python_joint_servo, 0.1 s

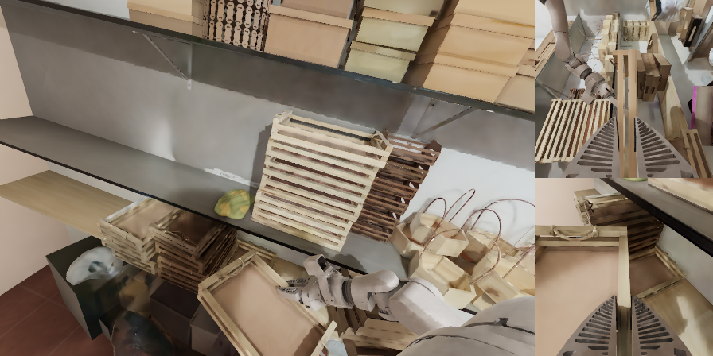R joints -104 -38 33 -129 32 -39 23, 387 -370 290, 64 24 -73, 36 -93 0, 22. L joints 44 45 61 -81 85 -29 52, 273 -88 294, 13 -99 3, 1 -3 -100, 26. Base. Head -29 31. Camera 61 -2 925, 74 -48 -46, -44 -87 20
right.servo_j([-1.821, -0.670, 0.577, -2.250, 0.560, -0.679, 0.394])
right.gripper.move(0.022)
left.servo_j([0.767, 0.783, 1.066, -1.409, 1.475, -0.498, 0.902])
left.gripper.move(0.026)
base.move(0.000, 0.000, 0.000)
head.move(-0.505, 0.540)

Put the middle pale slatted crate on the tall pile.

right.servo_j([-1.833, -0.734, 0.623, -2.251, 0.562, -0.677, 0.479])
right.gripper.move(0.000)
left.servo_j([0.765, 0.778, 1.068, -1.404, 1.477, -0.498, 0.903])
left.gripper.move(0.027)
head.move(-0.505, 0.538)
